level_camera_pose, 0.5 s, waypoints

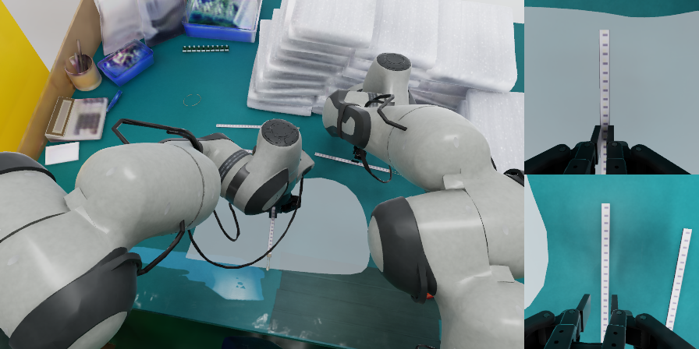R 266 905 567, -1 100 0, 28 1 96, 26. L 29 899 387, 0 100 -1, 99 0 -10, 10. Camera 954, 0 87 49, 100 0 0
R567726392499600500528501596026 L507725347500600499599500490010

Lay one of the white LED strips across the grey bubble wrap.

R566733392499600500528500596026 L508731347500600500599500490000
